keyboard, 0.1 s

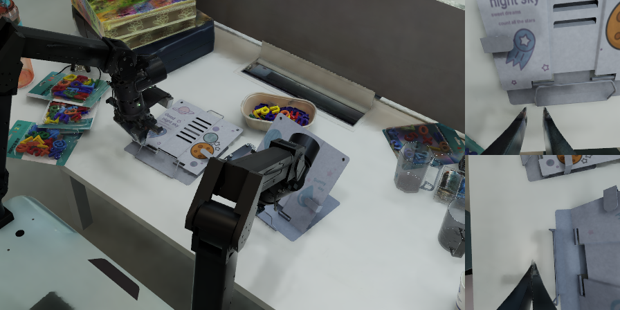R 37 975 866, -39 82 42, 74 0 68, 0. L -215 1003 1086, 7 100 6, 74 -1 -67, 20. Camera 1054, 0 70 72, 100 -1 0

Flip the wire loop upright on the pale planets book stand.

R> a12 r1 w4 i1 e2 j1 L> x1
